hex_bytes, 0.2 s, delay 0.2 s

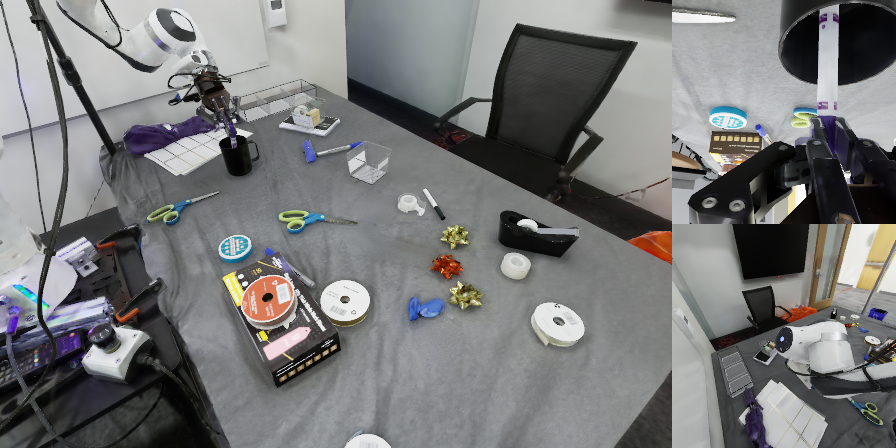R -321 460 929, 40 72 -57, 82 0 57, 14. Camera 615, -3 67 74, 100 5 0

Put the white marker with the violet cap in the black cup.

800800800800800800FFF
